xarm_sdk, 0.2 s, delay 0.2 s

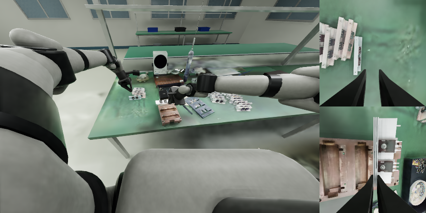R 456 -4 104, 31 39 -87, 89 20 41, 5. L 580 260 109, -8 -31 -95, -97 -20 14, 19. Base. Camera 62 59 475, 70 0 -72, 0 -100 0
right.set_servo_cartesian([456.4, -3.5, 103.7, 154.8, -16.8, 110.1])
right.set_gripper_position(50)
left.set_servo_cartesian([579.6, 260.0, 109.5, 171.5, -16.3, -76.0])
left.set_gripper_position(182)
base.move(0.0, 0.0, 0.0)

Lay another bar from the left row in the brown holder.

right.set_servo_cartesian([450.9, -23.9, 98.4, 163.3, -18.3, 105.6])
right.set_gripper_position(0)
left.set_servo_cartesian([597.5, 288.9, 91.9, 178.0, -15.6, -80.4])
left.set_gripper_position(185)
